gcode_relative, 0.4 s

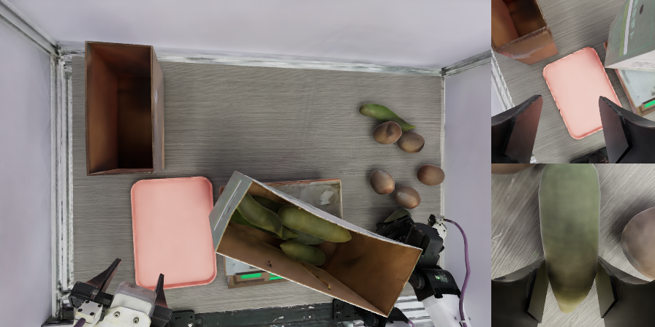R 236 -373 21, 30 -40 -87, -78 -62 2, 47. L 283 290 381, 71 -29 -64, -38 -93 0, 65. Camera 455 204 852, -1 -17 -99, 0 -99 17

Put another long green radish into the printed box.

T1 G91 G1 X-5.0 Y4.1 Z62.0 A-0.1 B0.0 C-0.7 S4.3
